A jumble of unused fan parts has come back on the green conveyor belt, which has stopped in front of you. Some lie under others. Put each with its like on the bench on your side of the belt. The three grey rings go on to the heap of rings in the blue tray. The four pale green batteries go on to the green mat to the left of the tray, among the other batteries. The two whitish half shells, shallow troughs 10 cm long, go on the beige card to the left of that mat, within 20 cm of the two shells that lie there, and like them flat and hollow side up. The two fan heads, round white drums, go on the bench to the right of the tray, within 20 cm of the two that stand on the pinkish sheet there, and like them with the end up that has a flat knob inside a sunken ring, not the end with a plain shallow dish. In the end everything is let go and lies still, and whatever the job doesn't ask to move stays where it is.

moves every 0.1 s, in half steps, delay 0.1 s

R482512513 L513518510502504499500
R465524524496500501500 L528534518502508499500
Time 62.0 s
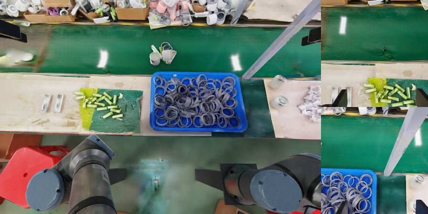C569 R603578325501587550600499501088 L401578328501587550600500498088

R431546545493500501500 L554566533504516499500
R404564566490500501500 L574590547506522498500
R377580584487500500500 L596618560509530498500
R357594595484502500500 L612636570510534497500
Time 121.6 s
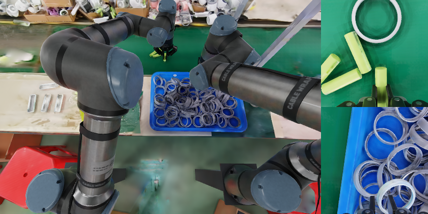C569 R551667353500600499515499401020 L507686401500600499599500489014

R465450564500476500500 L457392440503492500490
R453458590500466500500 L433392405502490499490
R440474614500458500500 L410400372502486499490
R430486633500450500500 L394408351502486499490
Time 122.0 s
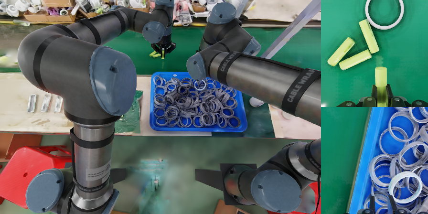C569 R548661360500600500523499403020 L502675395500600499600500491014

R423496647500446500500 L386422335502484499490
R418504654500442500500 L381432326503484500490
R416512658500442500500 L377446321501484502490
R417516659500442500500 L374456318501484502490
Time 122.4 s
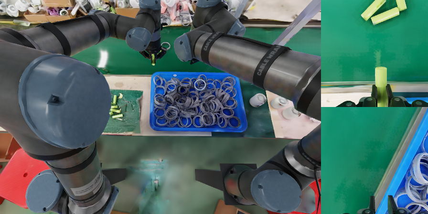C569 R539660376500600499544499410020 L489665376500600499600500498014

R416522661500440500500 L372472315501484502490
R417526659500440500500 L372482315502484499490
R419528655500442500500 L372504315502484499490
R423532650500444500500 L374520318502484499490
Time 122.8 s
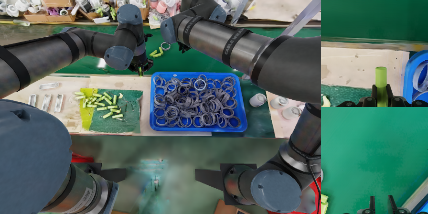C569 R529663396500600499564499423020 L473662354500600500600500505014

R429532636500450500500 L387544336502484499490
R436532622500454500500 L400562354500486500490
R448530602500460500500 L424568389501488502490
R456528584500468500500 L446568418501490502490
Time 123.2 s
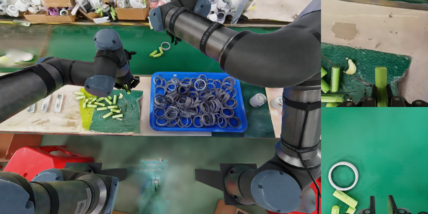C569 R520666412500600499579500439020 L459666334500600500599500511014

R470520557500478500500 L466550448501494502490
R481514537500486500500 L480532470
R490508519500492500500 L490516485
R495504510 L495506494
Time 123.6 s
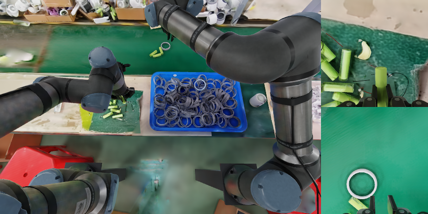C569 R516669420500600499585500448020 L454673326500600500599500514014

R498502504
hold
L500496503
L500496503
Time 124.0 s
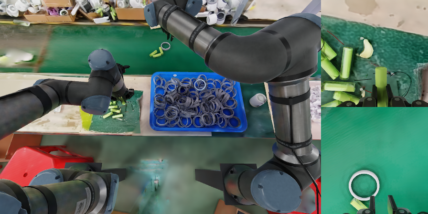C569 R515670421500600499586500449020 L454674325500600500599500515014

L501496502
hold
hold
hold
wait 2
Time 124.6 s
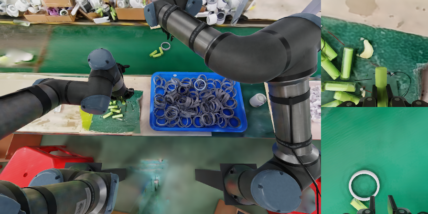C569 R515670421500600499586500449020 L454674326499600500599500515014

hold
R500524500500500500506 L500518500
R498550501500500500506 L500536500
R500572503500500500506 L500546500
R498588501500500500506 L500550497
R498584501 L500546497
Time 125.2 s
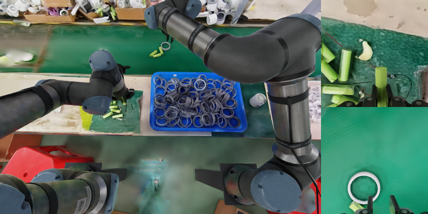C569 R515674421500600500586500449026 L454676326500600501599500515014

R500576500 L499542496
R500562500 L499532496
R500552500 L499524496
R500538500 L497516497499500498514
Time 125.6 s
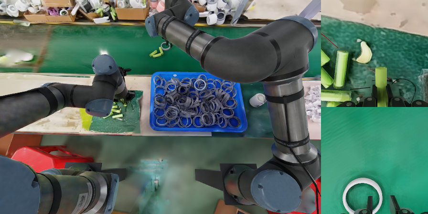C569 R515683422500600500586500449026 L454681326500600501599500515014

R500526500 L499510498499500498510
R500516500500500500474 L499506498499500498510
R500510500500500500474 L499506498500500500510
R500508500500500500474 L499504498500500500509
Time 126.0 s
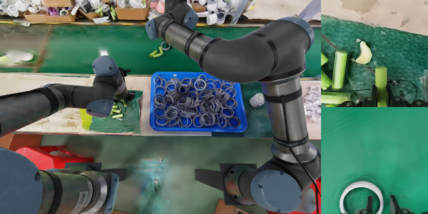C569 R515686422500600500586500449026 L454682326500600500599500514020

R500506500
R500502500500500500488
hold
hold
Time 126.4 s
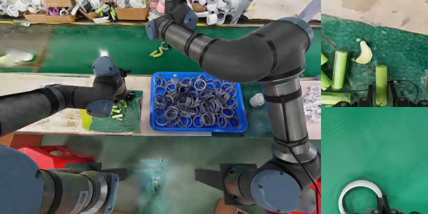C569 R515687422500600500586500449004 L454683326500600500599500514023

hold
R502478499 L500476500
R502454499 L500454500
R505432475 L515440530
R507412452 L531432561500498500500
R512404403 L552436605500496500500
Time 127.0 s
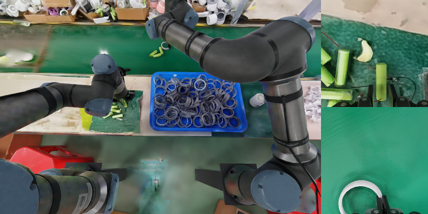C569 R515684421500600499586499449004 L454679326500600500599500515023

R517410360 L572444641
R523416323 L586454669500494500500
R526422299 L594462685500494500500
R529430284 L600468695500492500500
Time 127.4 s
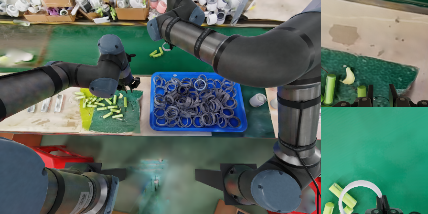C569 R517674406500600499586499449004 L461672342500600500599500516023

R532436276 L603474699500492500500
R534442272 L606480702500492500500
R534448269 L606484702500492500500
R534458280 L606486702500494500500
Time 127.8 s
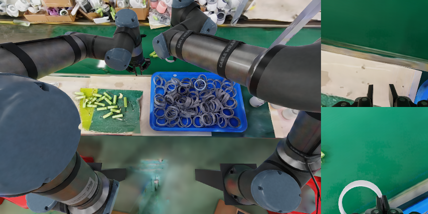C569 R521666380500600499586499449004 L473669365500600500598500520023

R531468293 L606490702500494500500
R526482326 L604494703500494500500
R521494358 L604496703499494498500
R513498405 L598502690499494498500
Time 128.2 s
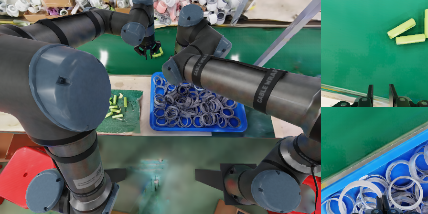C569 R525663355500600499586499449004 L485667390500600500598500522023

R508500441 L592506676499494498500
R504498468 L578512644
R500496484 L564514616
R499496493 L545512577
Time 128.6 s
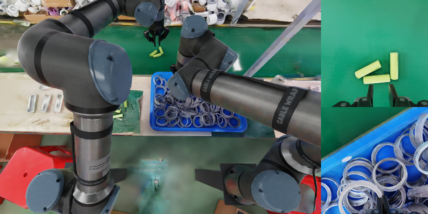C569 R526663346500600499586499449004 L496668412500600500597500524023

R500494497 L529510546
R499496498 L516506525
R500496500 L510502512
L507500505
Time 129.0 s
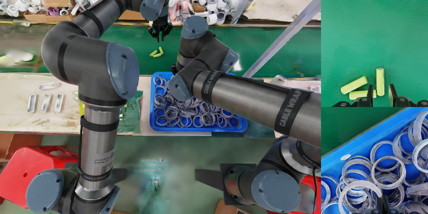C569 R526663345500600500586500449004 L500669419500600499597500525023

L504500502
hold
hold
hold
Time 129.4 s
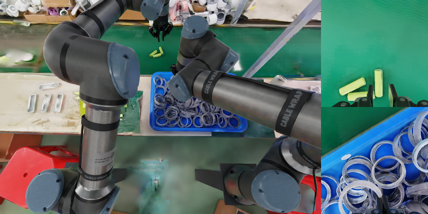C569 R526662345500600500586500449004 L500669419500600499597500525023

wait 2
R500516500 L499526498
R500530500 L497550500500498500500
R498540501 L499574498
R500546500 L499590498
R500536500 L499586498
R502526499 L499576498
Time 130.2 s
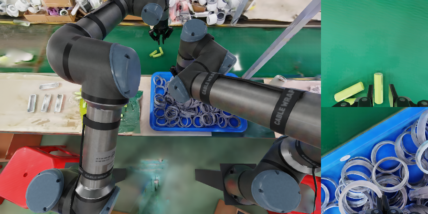C569 R526666345500600500586500449004 L500676419501600499597500526023

R502516499500500500516 L499562498
R502510499500500500515 L499552498
R502506499500500500516 L499536498
R502504499500500500516 L499526498
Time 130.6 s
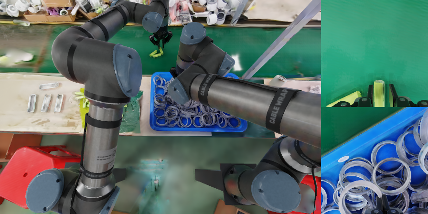C569 R526668346500600500586500449009 L500684419501600499597500526023

R502504499 L499516498498500501477
L497510500498500501477
L498506501498500501477
hold
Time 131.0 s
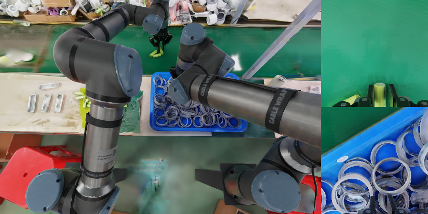C569 R526669345500600500586500449019 L500687419500600499597500526019

L498500501500500500486
L500500500500500500487
L500500500500500500487
L500500500500500500487
L500476500
L500452500
L490428479
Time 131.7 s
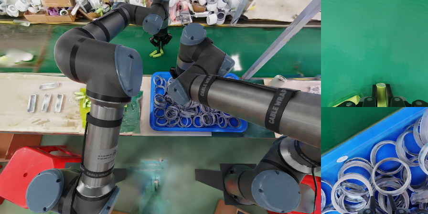C569 R526669345500600500586500449019 L500687419500600498597500526014

L483406462
L464398418
L448402377
L431408341
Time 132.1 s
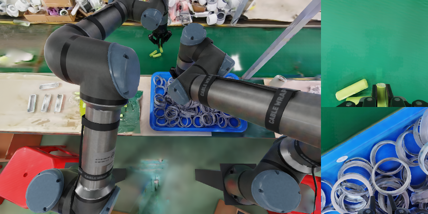C569 R526669345500600500586500449019 L498677415500600498597500526014

L421416318
L414428303503500500490
L410438293
L409450288
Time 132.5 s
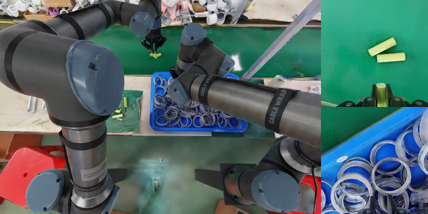C569 R526669345500600500586500449019 L490667394500600499597500526014

L407458285
L407470282
L407478282
R500478500 L407488282
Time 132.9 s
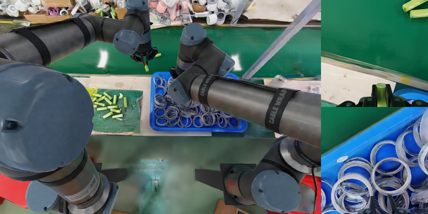C569 R526669345500600500586500449019 L479662369500600499597500526014

R500458500 L407498282503500500490
R500432500 L407514282
R500412500 L408528284
R500394500 L417548303
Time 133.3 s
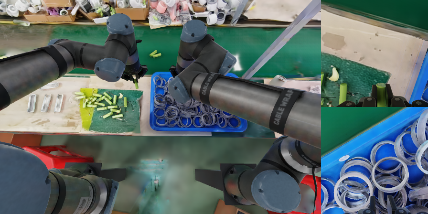C569 R526665345500600500586500449019 L468661343500600500597500526014

R500382500 L425564322
R500390500 L442570360
R500402500 L456572396
R500432497 L471554432
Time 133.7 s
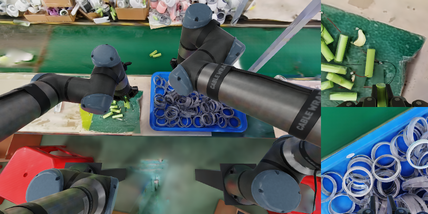C569 R526652345500600500586500449019 L459668321500600500597500526014

R500456497 L483534459
R500476497 L490518479
R500488500 L497508490
R500494500 L499504496
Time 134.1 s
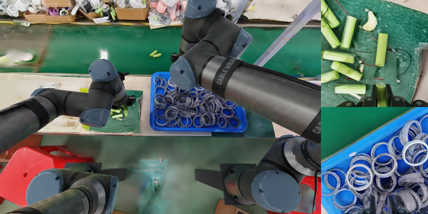C569 R526646345500600500586500449019 L456673315500600500597500526014

L499500498
hold
hold
hold
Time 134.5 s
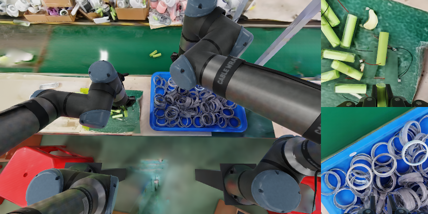C569 R526645345500600500586500449019 L456674315500600500597500526014

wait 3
L507516499
L516532500
L516542500
L514548498
L509546498
L504544499
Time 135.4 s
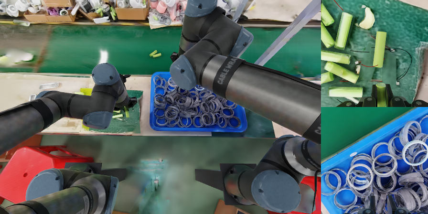C569 R526645345500600500586500449019 L457678315500600501597500526014

L503532497
L502522499
L502514499500500500514
L502508499500500500510
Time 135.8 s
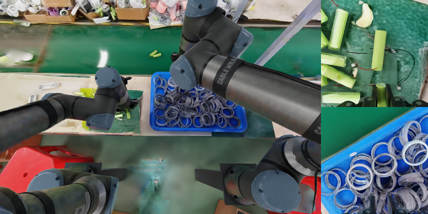C569 R526645345500600500586500449019 L458682315500600501597500526014

L500506497500500500510
L500504497500500500510
L500502497500500500509
hold
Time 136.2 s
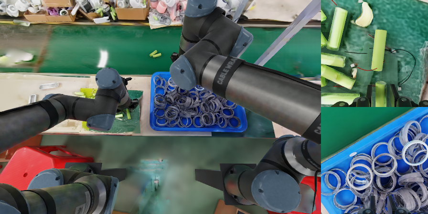C569 R526645345500600500586500449019 L458682315500600501597500526025

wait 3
L501476502
L500454503
L510440531500496500540
L519434560502492499540
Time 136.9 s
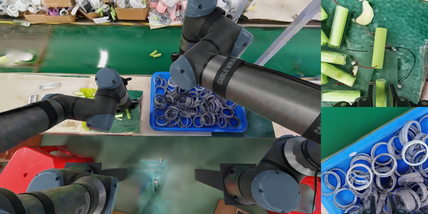C569 R526645345500600500586500449019 L458681314500600500597500526024

L534438605502486499540
L545446643502480499540
L557456672500476500535
L564464692500474500520
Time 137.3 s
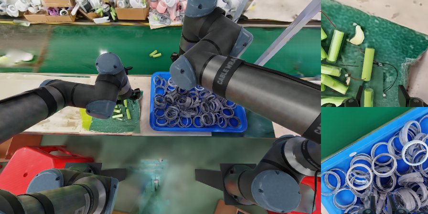C569 R526645345500600500586500449019 L461673325500600501595500531055

L567472703500472500500
L570478709500472500500
L569482711500472500500
L569486711499472498500
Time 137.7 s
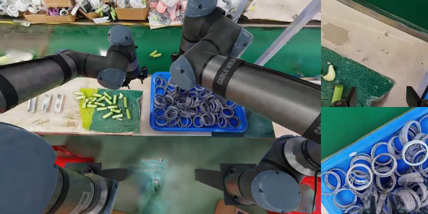C569 R526645345500600500586500449019 L469669348500600501591500541067

L569490711499472498500
L569492711499472498500
L571498710499472498500
L571500710500472500500
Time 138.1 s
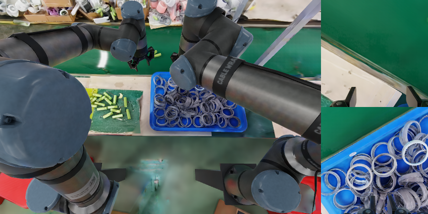C569 R526645345500600500586500449019 L477668374500600500586500552067

L566506696500474500500
L560510682500476500500
L549514650500480500500
L541518623500484500500
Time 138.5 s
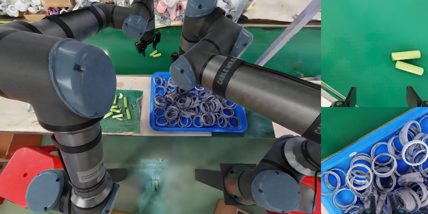C569 R526645345500600500586500449019 L485668398500600500579500561067

L527514582500488500500
L517510551500492500500
L509506529
L504504515
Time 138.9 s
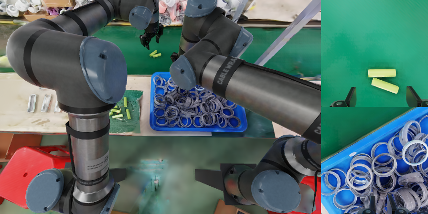C569 R526645345500600500586500449019 L489670409500600500576500565067

L501502507
hold
hold
hold
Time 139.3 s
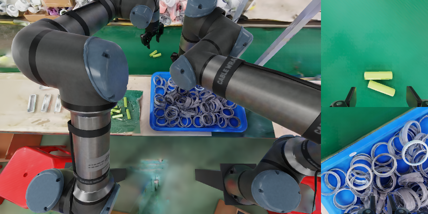C569 R526645345500600500586500449019 L489670411500600500575500566067

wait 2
L499526498
L499552498
L499574498
L499590498
L499584498
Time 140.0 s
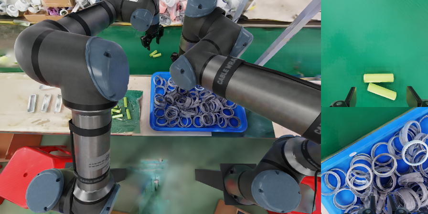C569 R526645345500600500586500449019 L489675411500600500575499566067

L500576500
L500562500
L500552500
L500536500
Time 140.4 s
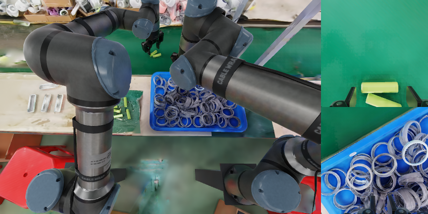C569 R526645345500600500586500449019 L489684411500600500575499566067

L500524500
L500516500500500500460
L500510500500500500460
L500506500500500500460
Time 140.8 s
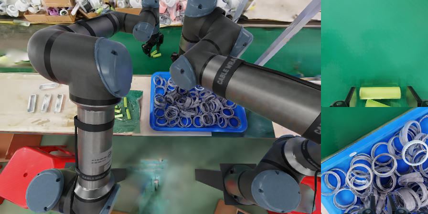C569 R526645345500600500586500449019 L489687411500600500575499566067

hold
L499500498500500500460
L499498498500500500460
L499498498500500500460
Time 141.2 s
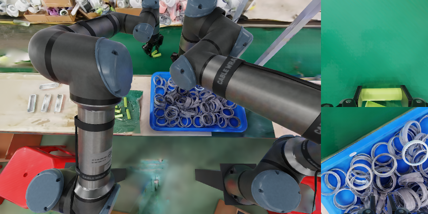C569 R526645345500600500586500449019 L489688411500600501575499566052

L499476498500500500460
L499452498
L489436475500504500490
L478422453500508500490
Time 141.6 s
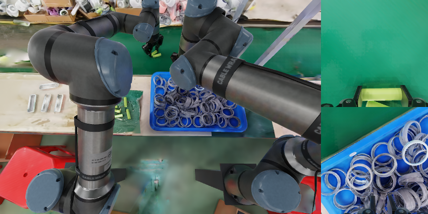C569 R526645345500600500586500449019 L489687410500600500575500566052

L459426409502514499490
L441436366500518500490
L427446334500522500490
L419456312500526500490
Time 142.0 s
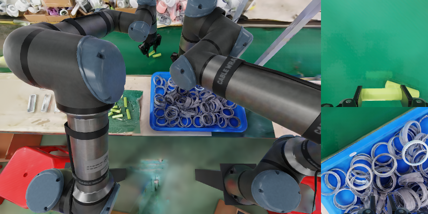C569 R526645345500600500586500449019 L485679401500600500579500562052

L413464299500528500490
L410470293502528499490
L408476290502528499490
L407480288502528499490
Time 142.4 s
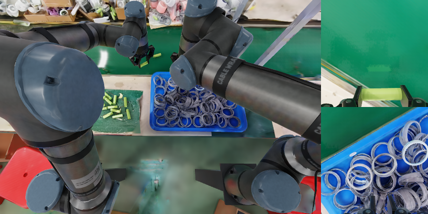C569 R526645345500600500586500449019 L475675378500600500585500553052

L408482287502530499490
L408486287500530500490
L408488287501530502490
L408492287501530502490
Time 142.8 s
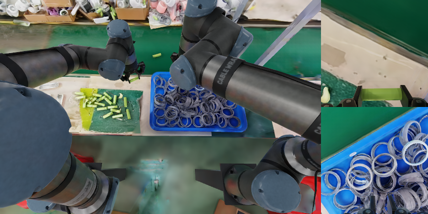C569 R526645345500600500586500449019 L464673352500600500591500542052

L408496287501528502490
L408500287500528500490
L414504300500526500490
L420508313500526500490
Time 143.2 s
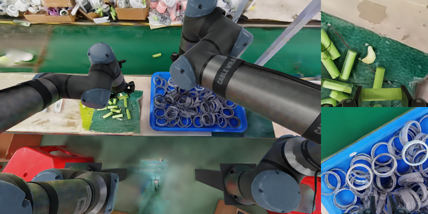C569 R526645345500600500586500449019 L452672326500600500595500531052

L435512346500522500490
L448516374500518500490
L464512415500512500490
L479508447502508499490
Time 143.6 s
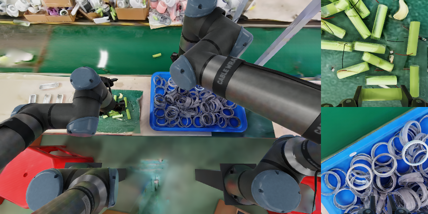C569 R526645345500600500586500449019 L444674307500600500598500522052

L489504472
L494502487
L498500494
hold
